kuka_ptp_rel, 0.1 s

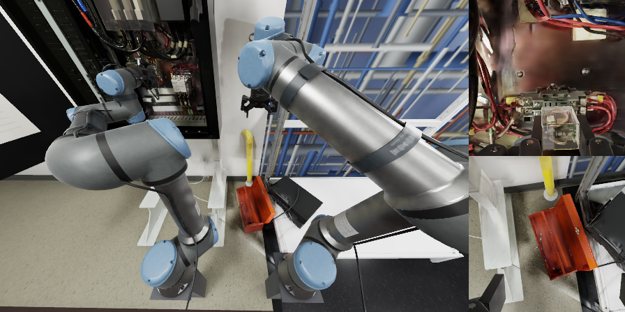R joints -46 -81 -76 -99 73 49, 471 -95 1108, 37 -5 -93, -14 -99 0, 87. L joints -51 -100 -83 2 51 91, 715 452 1252, 100 0 -2, -2 2 -100, 28. Camera -107 3 1362, 76 1 -64, 1 -100 0

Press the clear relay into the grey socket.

R: GRIP(87.5)
L: PTP_REL {A1 -0.09, A2 -0.16, A3 0.19, A4 -0.03, A5 0.10, A6 0.00}
L: GRIP(15.0)
